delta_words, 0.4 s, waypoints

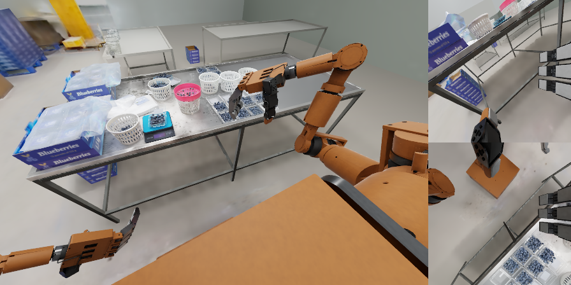R 188 374 483, 40 85 -35, 10 -42 -90, 112, tips -129 -32 146, -221 -159 112, -199 -191 109, -171 -217 97. L -527 756 156, -67 27 69, 72 0 69, 121, tips -131 38 143, -216 178 107, -192 209 104, -161 232 94. Base. Head -26 49. Camera 676, 0 75 67, 100 0 0

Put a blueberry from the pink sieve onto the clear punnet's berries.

R tipaway 0 close 1t500500500i500500500m500500500r500500500 L right 0t500500500i500500500m500500500r501499501 B520502513 E500499
